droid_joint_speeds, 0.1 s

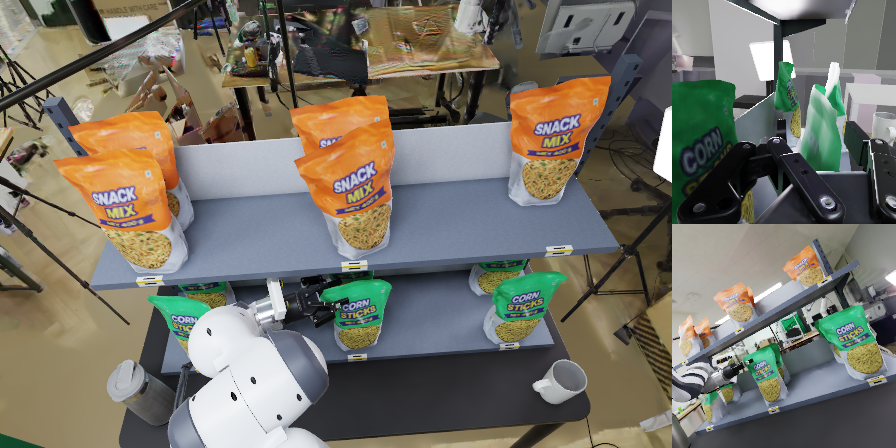R joints 49 25 -13 -124 -74 85 -33, 518 48 275, 35 -94 4, -94 -35 0, 55. Camera -7 -1 1182, 64 6 -77, 4 -100 -5

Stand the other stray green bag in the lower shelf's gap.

[0.00, 0.00, 0.00, 0.00, 0.00, 0.00, 0.00, 0.39]
